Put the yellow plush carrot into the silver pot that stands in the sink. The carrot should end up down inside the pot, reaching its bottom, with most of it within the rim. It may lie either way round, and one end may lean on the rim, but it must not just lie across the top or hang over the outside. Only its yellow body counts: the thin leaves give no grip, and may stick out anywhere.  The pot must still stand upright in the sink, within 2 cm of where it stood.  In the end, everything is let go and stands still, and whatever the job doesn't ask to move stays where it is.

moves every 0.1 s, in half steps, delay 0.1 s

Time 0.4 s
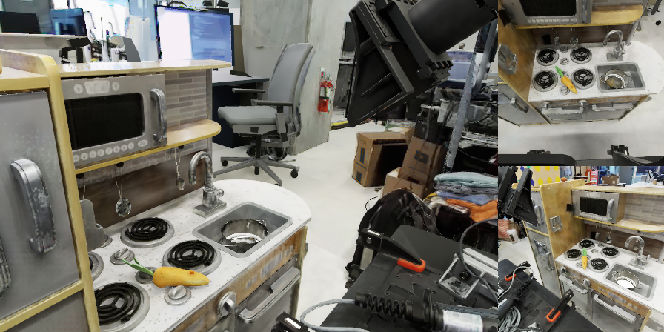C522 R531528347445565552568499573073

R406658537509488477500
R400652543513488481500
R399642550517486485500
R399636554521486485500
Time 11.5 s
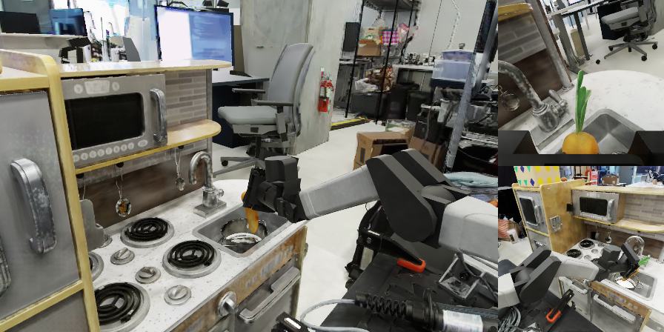C522 R503606450470523593593528523032

hold
hold
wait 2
R498518494496498504500
R495534488495496510500
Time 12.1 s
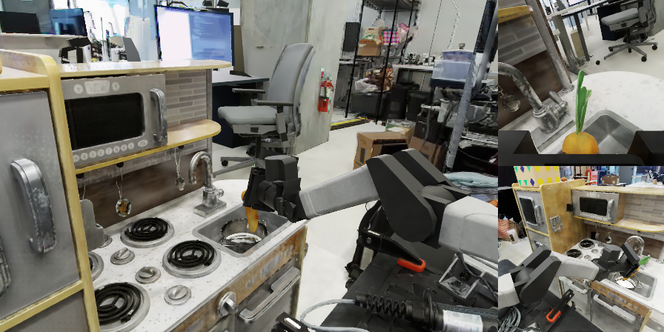C522 R503606451470522593593529523032

R495548486495496512500
R497554484495496510500
R497550486494496506500
R495528490496494506500
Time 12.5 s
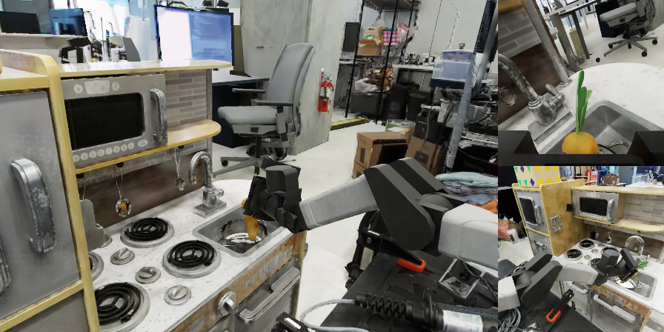C522 R504613449470523593592533521032

R492510496500494506500
R492500498502494506500
R492504498502494504500
R494512494500494502500
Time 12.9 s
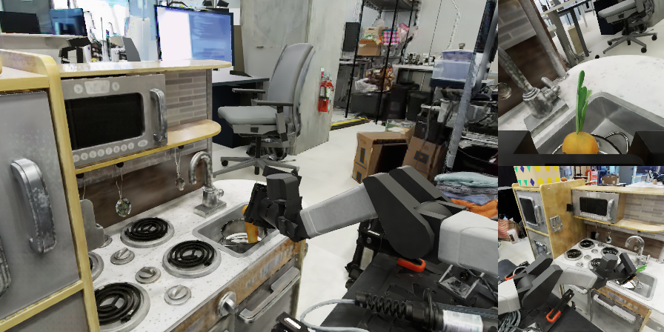C522 R504616448470523593592534521032

R494518492498494502500
R496520492498494502500
R494514494500494502500
R494508494500494502500
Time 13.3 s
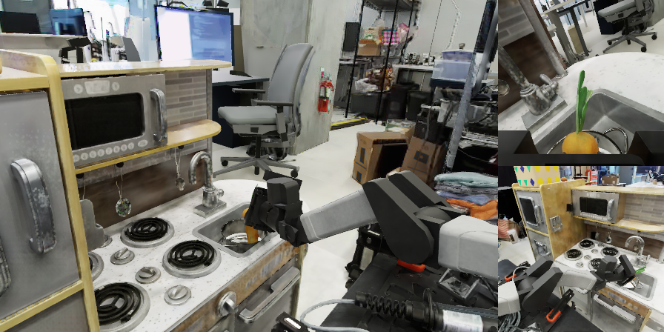C522 R505619448470523593592534521032

R492502496500494502500
R492498498500494502500
R492498498500494502500
R492500496500494502500
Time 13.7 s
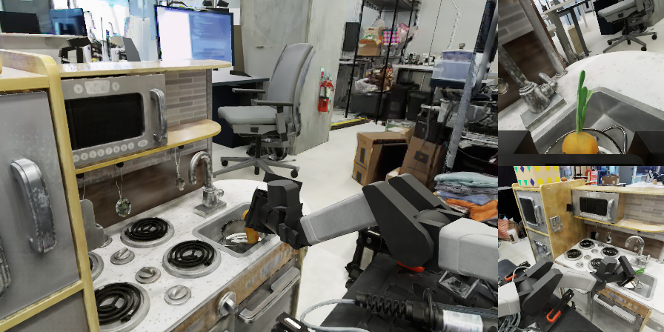C522 R505619448470523593591535521032

R494502496498494500500
R494504494498494500500
R494504496
R496504496
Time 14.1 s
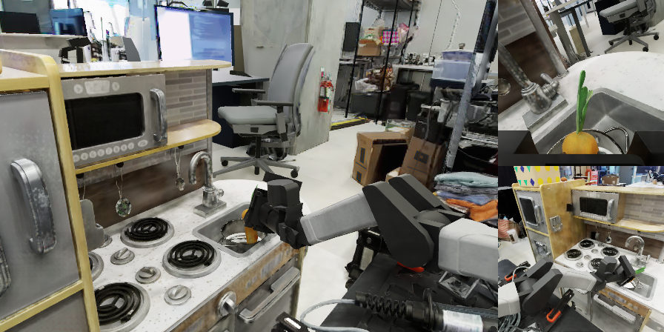C522 R504619448469523592591535522032

R498504498
R500504498
hold
hold
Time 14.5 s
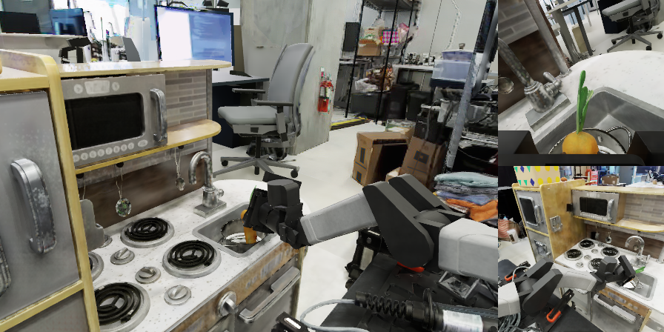C522 R503619447467523592591535523032

R502504500
R502504500
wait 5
R500502498500500500526
R500502500500500500526
R500502498500500500517
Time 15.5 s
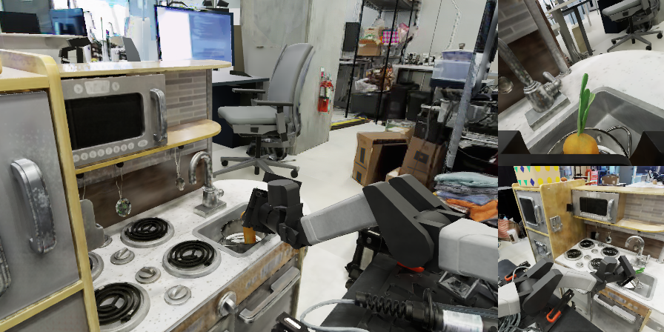C522 R503619447467523592591535523050

hold
hold
hold
R498490502
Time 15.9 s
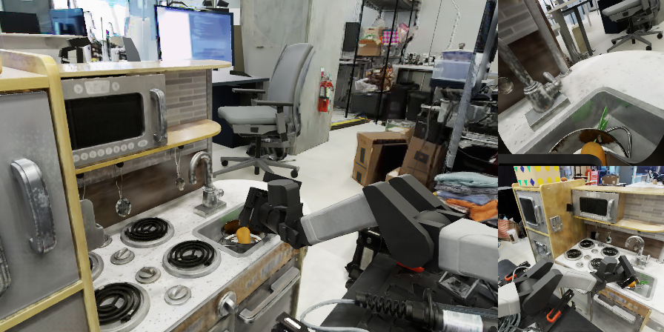C522 R503619447467523592591535523058

R496476506
R493446512
R489418517
R491380515492500494516
R491336513488500493516
R487334517494500496508
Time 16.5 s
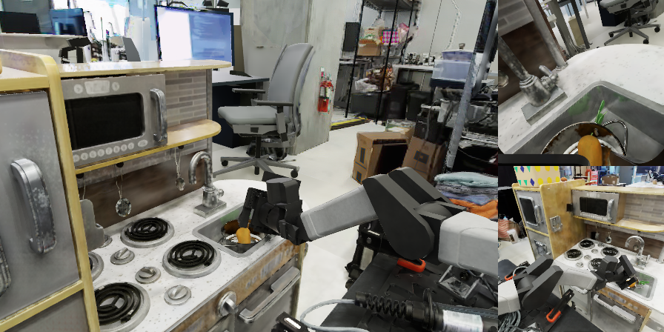C522 R504619446469531590592533521070

R485356521
R504388492492500496500
R524424459473500485500
R533436442469500482500
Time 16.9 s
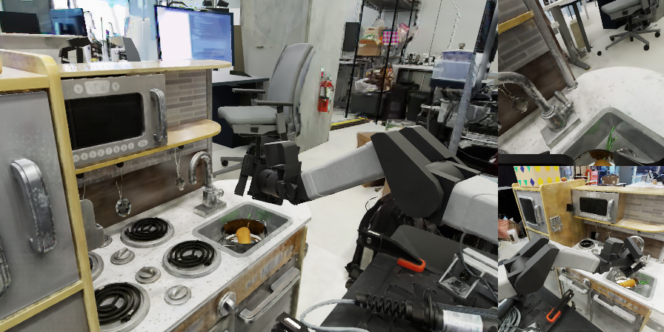C522 R504602447469533589593532520074

R526416455479500489500
R516410469490500495500
R513424475494500496500
R509444481
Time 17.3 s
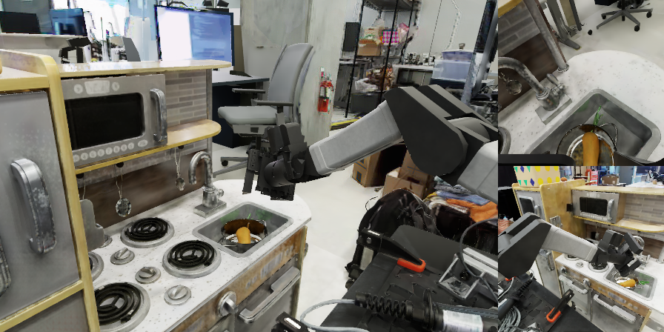C522 R508597440472547584595527516074

R509454481494500498500
R507454482
R507446482496500500500
R505434486500500500500
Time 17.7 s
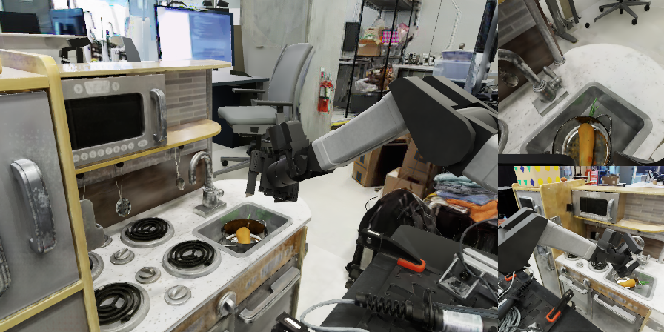C522 R510599436474552582596525515074

R502426492
R502426494502500504500
R502432492
R500438494
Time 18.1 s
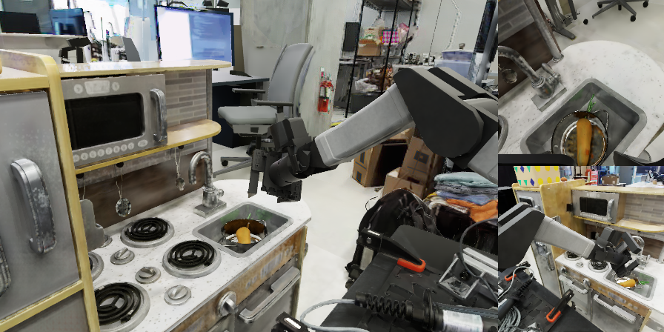C522 R511597434474553581596524514074

R500442496
R498442500
R496442500
R496442500
R496440500
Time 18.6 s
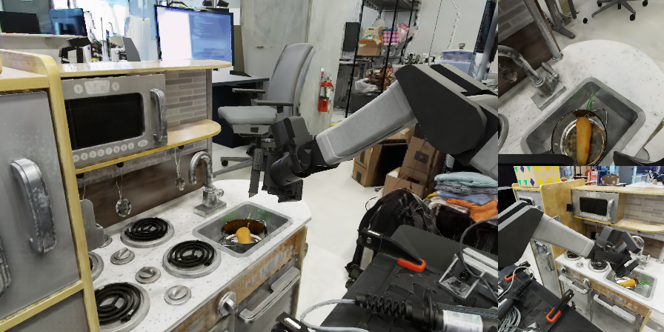C522 R512597434475554580596524514074

R496444502
R494454504
R496476502
hold
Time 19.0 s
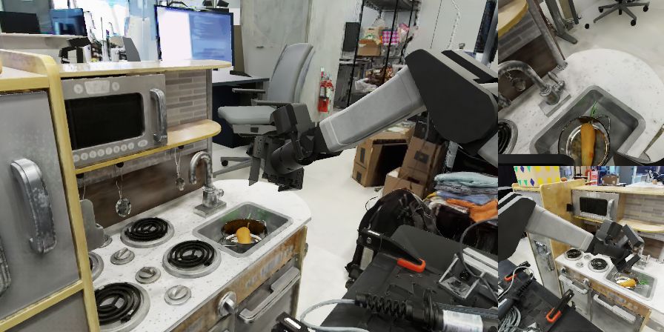C522 R511588434474551582595526515074

R502516496
R502516496
R502516498
R502514498
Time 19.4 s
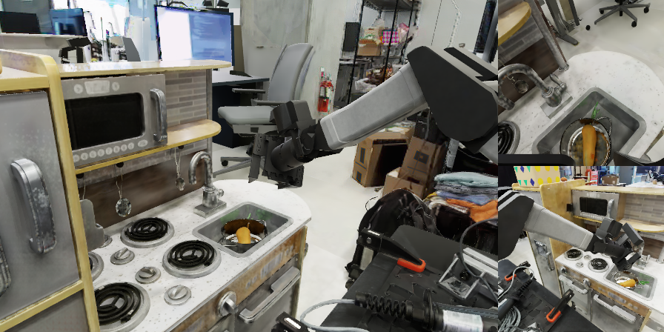C522 R511588434473551582595526515074

R502514498
R502514498
R502514498
R502512498
R502512498
R502512498
R502512498
R500510498
R500510498
R500510500
R500510500
R500510500
R500508500
R500504500
hold
R498496502
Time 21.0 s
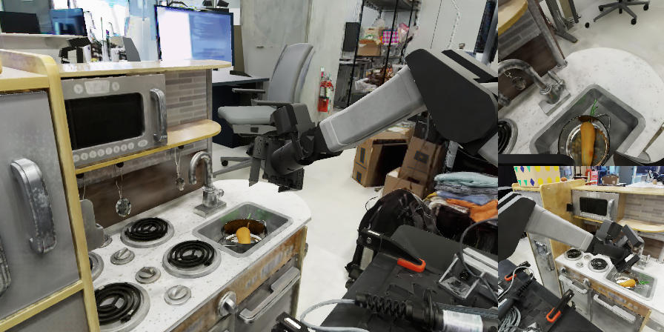C522 R512589434474552581596526515074

R498494502
R498494502
R498494502
R498494502
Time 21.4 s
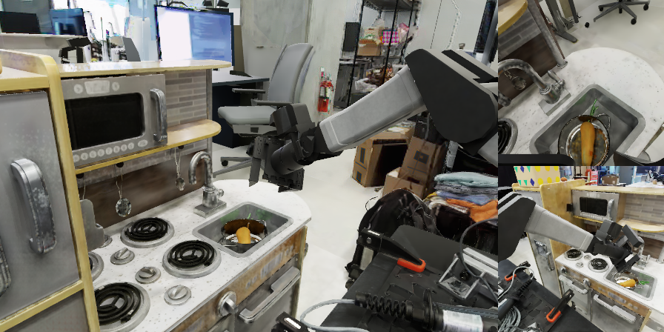C522 R512590434474552581596526515074

R498494502
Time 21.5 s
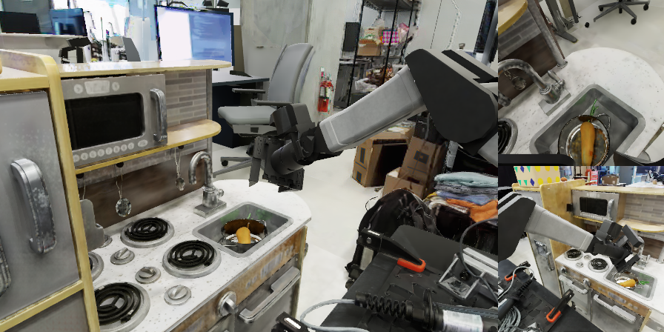C522 R512590434474552581596526515074

done
